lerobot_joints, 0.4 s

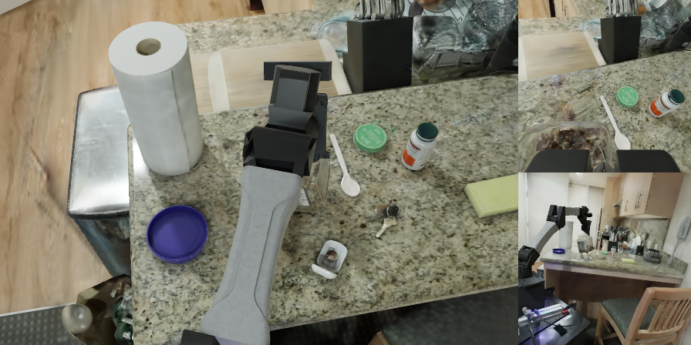R joints 21 139 145 -45 8 -9, 588 192 194, 78 15 -61, 34 -92 21, 1. Camera 144 6 817, 47 30 -83, 55 -83 1
{"j1.pos": 20.8, "j2.pos": 138.8, "j3.pos": 144.9, "j4.pos": -44.5, "j5.pos": 7.9, "j6.pos": -9.3, "grip.pos": 1}

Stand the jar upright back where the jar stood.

{"j1.pos": 16.9, "j2.pos": 139.5, "j3.pos": 143.6, "j4.pos": -42.4, "j5.pos": 6.4, "j6.pos": 6.2, "grip.pos": 0}
